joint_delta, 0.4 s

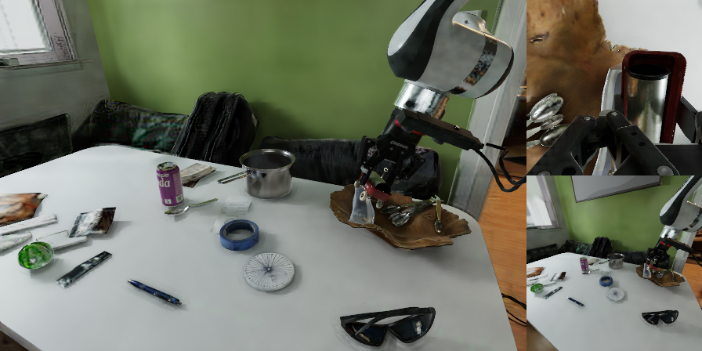R joints -1 14 1 -136 47 157 -1, 543 12 137, 20 29 -94, 65 67 35, 51. Camera 245 576 441, 70 -57 -42, -64 -77 -3

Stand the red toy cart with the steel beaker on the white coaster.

R611517461525313517748460
